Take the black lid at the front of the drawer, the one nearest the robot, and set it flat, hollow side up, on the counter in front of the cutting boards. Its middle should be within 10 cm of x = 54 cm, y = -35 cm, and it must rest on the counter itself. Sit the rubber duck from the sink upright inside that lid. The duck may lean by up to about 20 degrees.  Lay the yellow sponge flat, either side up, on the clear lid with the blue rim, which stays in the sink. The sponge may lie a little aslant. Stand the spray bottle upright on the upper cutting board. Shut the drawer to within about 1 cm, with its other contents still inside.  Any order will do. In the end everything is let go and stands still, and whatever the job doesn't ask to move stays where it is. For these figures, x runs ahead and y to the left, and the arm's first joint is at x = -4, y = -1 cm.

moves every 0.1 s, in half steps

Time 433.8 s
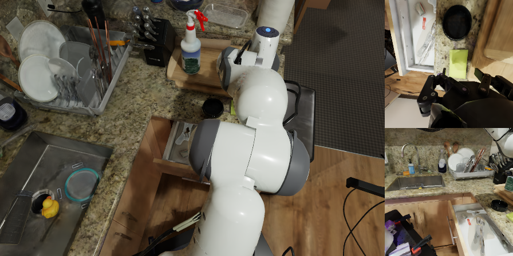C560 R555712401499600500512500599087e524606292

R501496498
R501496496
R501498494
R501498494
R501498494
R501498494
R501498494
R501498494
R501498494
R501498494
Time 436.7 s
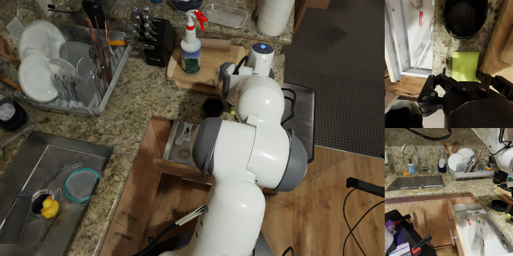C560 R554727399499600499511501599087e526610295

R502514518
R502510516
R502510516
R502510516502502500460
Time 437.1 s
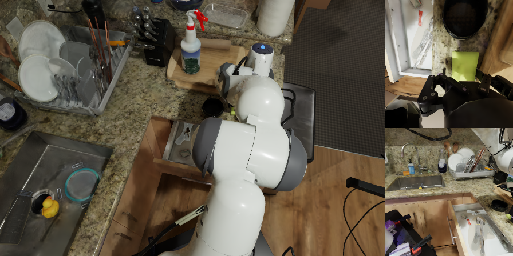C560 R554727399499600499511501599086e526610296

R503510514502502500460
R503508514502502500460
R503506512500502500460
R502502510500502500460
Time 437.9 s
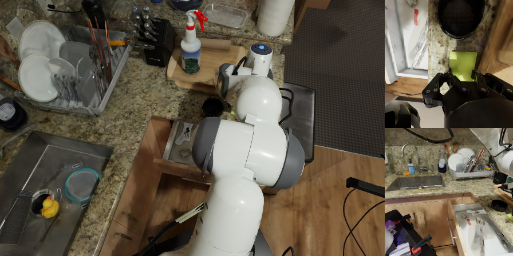C560 R555728401500600500512500599057e525611297

hold
R499500496
R499498494
R499498494
R499498494
R499500496
hold
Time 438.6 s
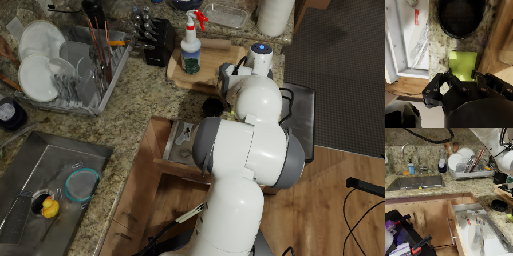C560 R555728401500600500512500599057e525612297

hold
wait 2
R500490500
R500480500
R496456499
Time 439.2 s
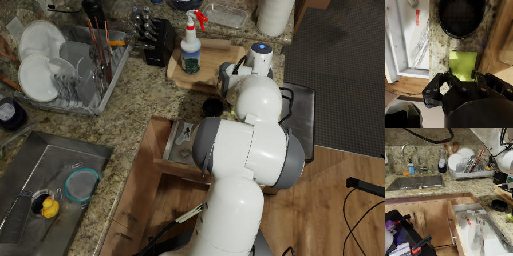C560 R555728401500600499512501599057e525611297

R491434496502498500490
R468418485502490501490
R444410472502482501490
R400426452500468502490
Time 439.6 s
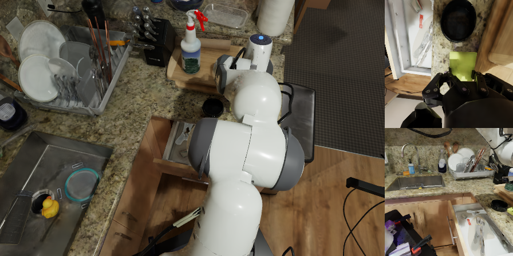C560 R552719402501600500508500600057e523607294

R364444432500456502490
R335466414500446502490
R322478403502440501490
R322484401504436499490
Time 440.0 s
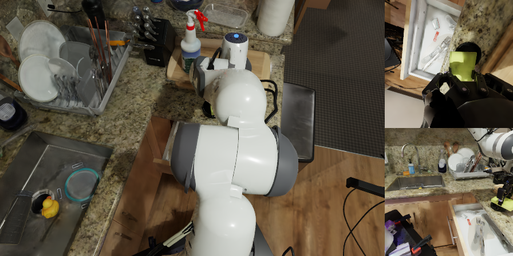C560 R527714394499600497485503599057e515599287

R323488398506434499490
R328488399508434498490
R333486402508434498490
R335486404508434498490
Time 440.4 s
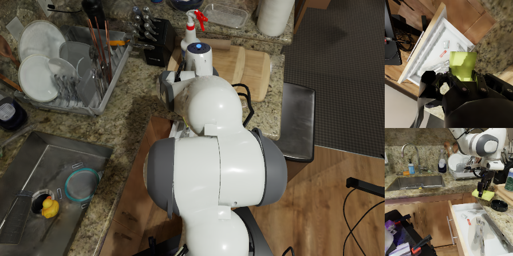C560 R499714382498600496456503590057e507592279

R338486407508434498490
R338486409510434498490
R339486413510434498490
R340488415510434498490
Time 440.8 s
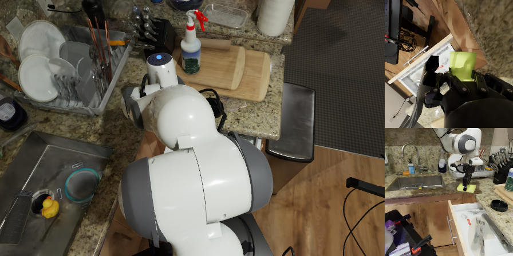C560 R472713370499600496430502572057e500588273

R340488417510434500490
R339488421510434500490
R340488423508434500490
R340488425508434500490
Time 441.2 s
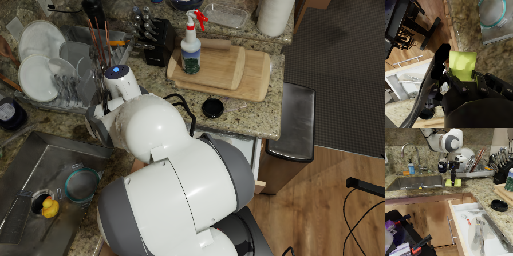C560 R445712358500600496412502547057e494587269

R341490427508434500490
R339490430508434500490
R334492435507432502490
R332502442505434503490
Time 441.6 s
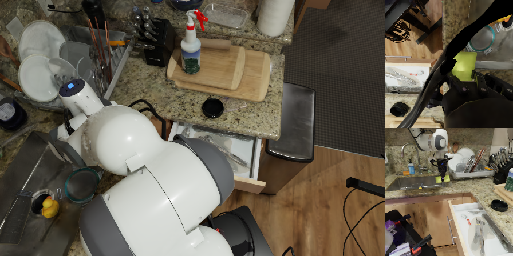C560 R420711345501600499402501518057e488587268

R333514448503438503490
R345546453502444501490
R354572457500448502490
R365606462499454502490
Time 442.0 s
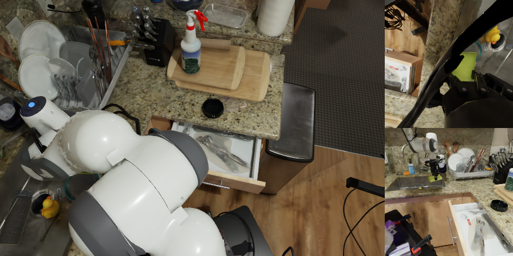C560 R398717335502600500400502492057e480593274

R371632467499460504490
R384646479499466506490
R395654484501474506490
R417646495501482506490
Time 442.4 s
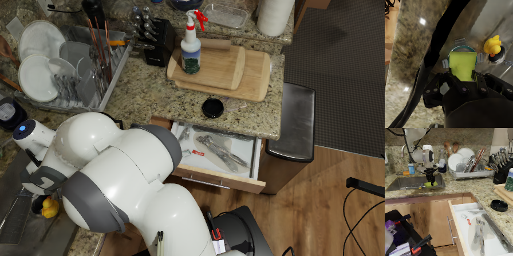C560 R384738329503600498403503475057e470605284

R432634500504486507490
R450610508504492507490
R464590513504494507490
R471562515506498507490
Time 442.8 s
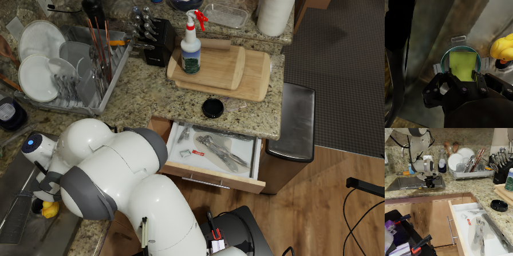C560 R380756328503600497404503471057e462617290

R475542514506498507490
R476522512506498507490
R477508508506498507490
R479500507506498507490
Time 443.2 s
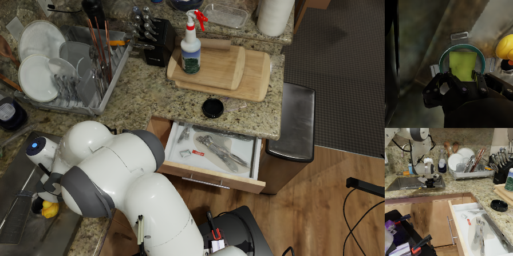C560 R379761329504600498404503471057e460621292

R481494505506498507490
R481494505504498507490
R482494504504498507490
R482494504504498507490
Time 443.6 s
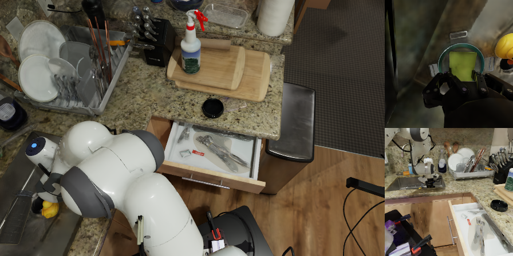C560 R378761329503600499404502471057e460621292

R486496503504498507490
R492498500
hold
R503500495
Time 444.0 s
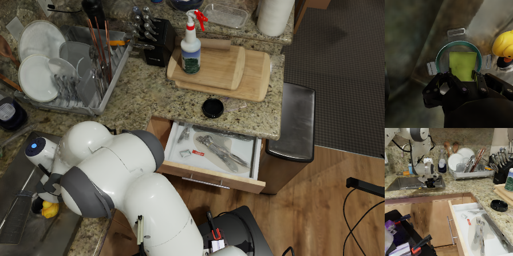C560 R376761330500600500404500470057e460622292

R505500495
R505498497
R505498497
R504496499
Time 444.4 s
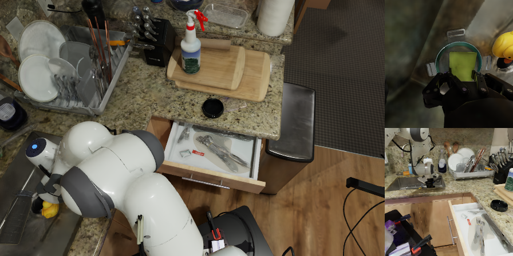C560 R376761329500600500404500470057e460622292

R504496501
R504496501
R502496501
R502496501
R502496501
R502496501
R502496501
R502496500
hold
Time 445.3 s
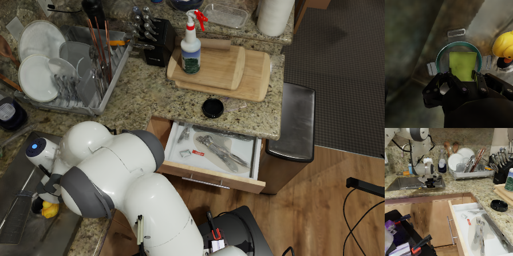C560 R376761330500600500404500470057e460621292

hold
hold
hold
hold
R500500500500500500522
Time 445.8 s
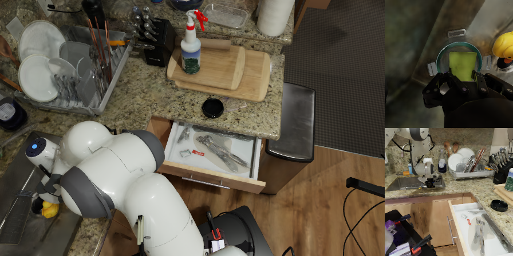C560 R377760330500600500404500470057e460621292

R500500500500500500522
R500500500500500500522
R500500500500500500516
R500500500500500500506
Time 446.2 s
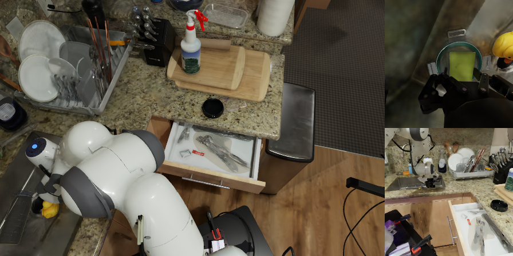C560 R377760330500600500404500470080e460621292

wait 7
R500490500
R500482500
R495458495
R491440490
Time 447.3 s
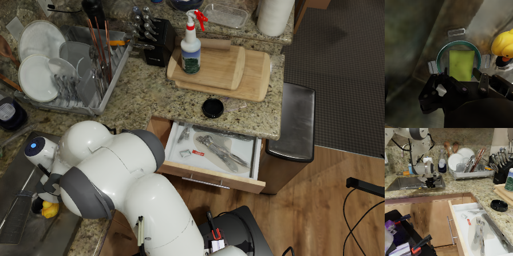C560 R376758330499600501405500470079e460619291

R469426466498502499494
R453418443495502497494
R421430412495502497487
R396446391495502495491
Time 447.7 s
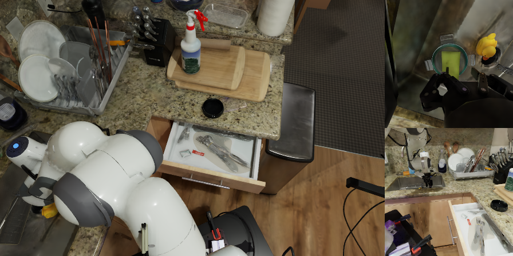C560 R368747324498600502405499470068e460615286

R387466389495502495486
R383478397495504495493
R406490426493504498493
R427500452493504498500
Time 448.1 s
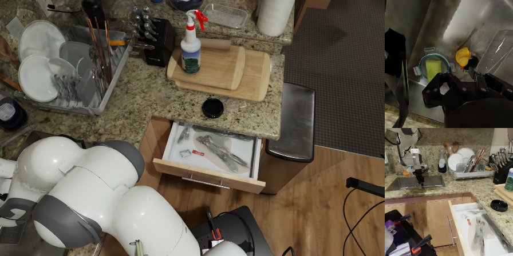C560 R354741308499600503405500470057e453614280

R456510478493504498500
R472516494493504498500
R481516498493504498500
R485514499493504498500
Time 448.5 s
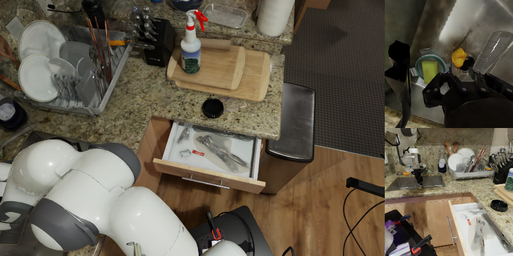C560 R351741307499600503405499470056e451616279

R487512497493502498500
R487512497493502498500
R485510497493502498500
R487506499
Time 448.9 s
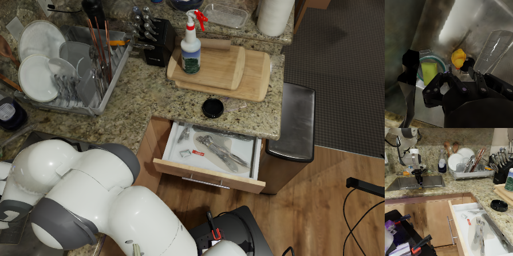C560 R350743307500600500404500473056e450618280

R490502500
R494500501
hold
hold
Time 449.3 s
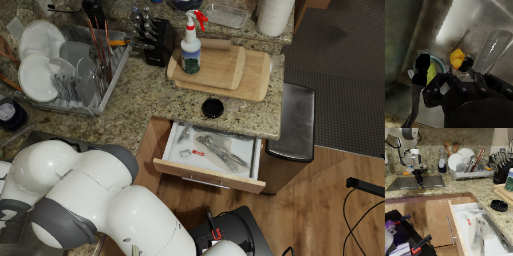C560 R349743307500600499404500472056e449619280

R504498501
R504498499
R504498499
R504498499
R504498499
R504498499
R504498499
R504498499
R504498499
R504498499
R504498499
R504498499
R504498499
R504504499
R504510499
R501526498502498500500
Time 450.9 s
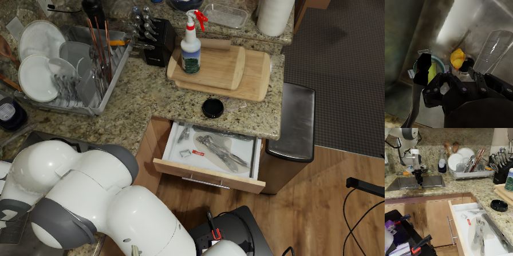C560 R350744307501600499404500472056e449619280

R497542497
R493558498
R487574499501496504500
R484574502499498506500
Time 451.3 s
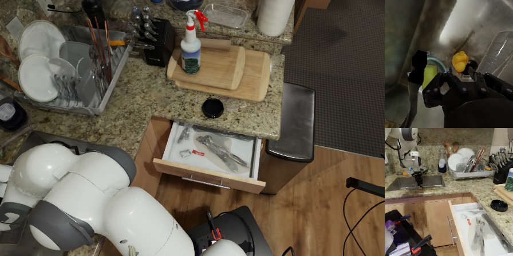C560 R351750305503600499404502471056e448621280

R482570504499498506500
R479554507501498506500
R476538510503498505500
R474524510503498505500
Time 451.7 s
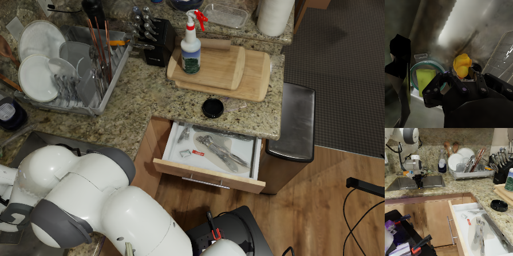C560 R352756305503600498404502471056e446624281

R472518511504498507500
R474516512504498507500
R476516512503498505500
R476516512503498505460
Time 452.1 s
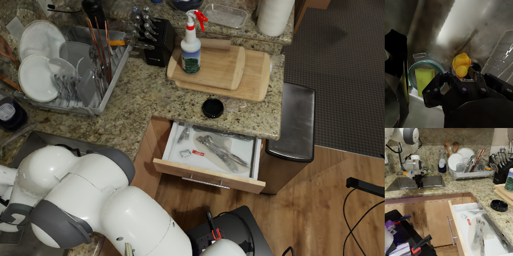C560 R351756305502600499404501471054e446625281

R480516509503498505460
R485512506501498504460
R490508502500500502460
R496502499500502500467
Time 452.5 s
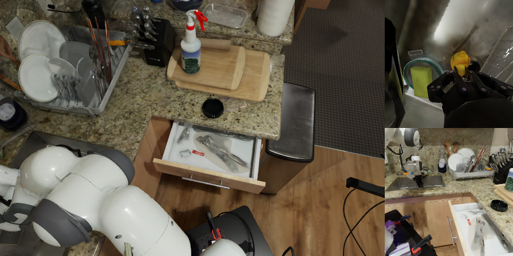C560 R349758307500600500405500469026e445627281

R498500499500502500474
R499500496500502500474
R499500496500502500474
hold
hold
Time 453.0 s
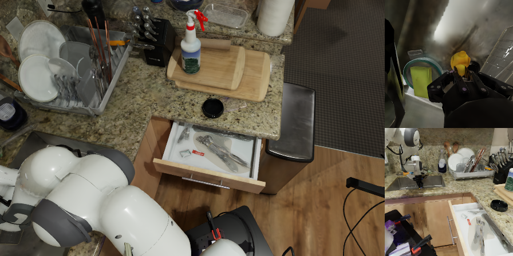C560 R349758307500600500405500470026e445627281

hold
hold
hold
hold
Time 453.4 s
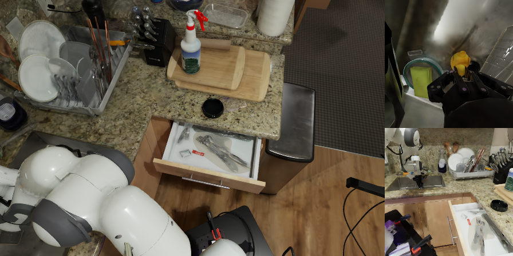C560 R349758306500600500405500470026e445627281

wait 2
R500494498
R501488498
R502462500
R505436503
R508392506
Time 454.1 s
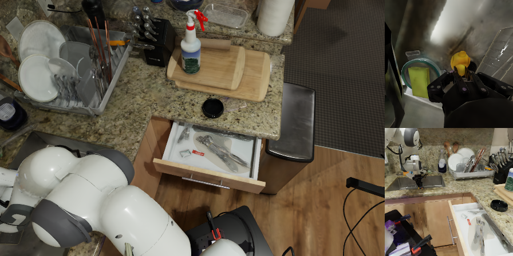C560 R347755305498600500405498470026e446626281

R516354506
R524318505
R531296501499500494490
R546298501497500495490
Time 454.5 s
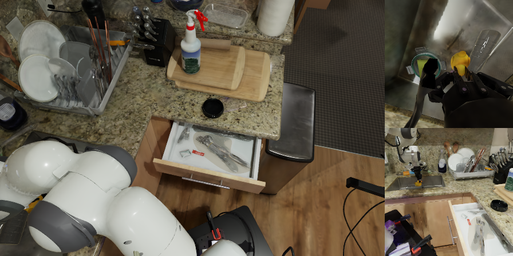C560 R344733307497600501404498472026e450616278

R558308502496500493490
R591344517496506493490
R616376530497510495490
R651422548497520495490
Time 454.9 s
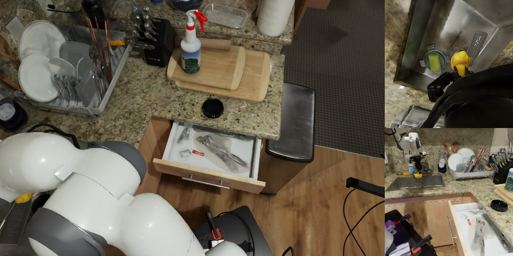C560 R350710312498600501403498477026e459605274

R679452562497526495490
R700472569497530495490
R705482574497532497490
R704484577500534500490
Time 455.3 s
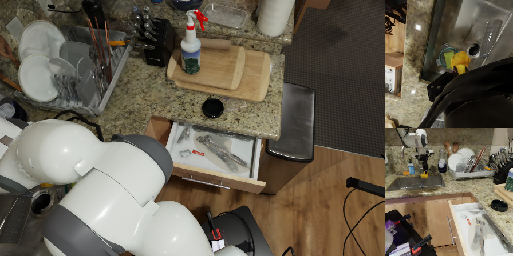C560 R373707324501600500400501493026e470596272

R703482575500536502490
R701480573500536502490
R698478572500536502490
R694478571500536502490
